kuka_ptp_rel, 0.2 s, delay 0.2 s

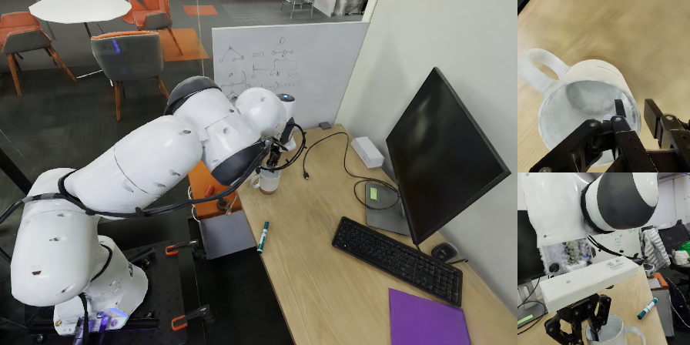R joints 3 57 34 -89 -41 133 95, 588 364 94, 0 0 -100, 68 74 0, 26. Camera 230 -324 892, 27 62 -74, 95 -31 8

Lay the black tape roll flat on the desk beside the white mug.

PTP_REL {A1 0.05, A2 -0.06, A3 -0.06, A4 -0.05, A5 0.06, A6 0.04, A7 0.00}
GRIP(26.6)
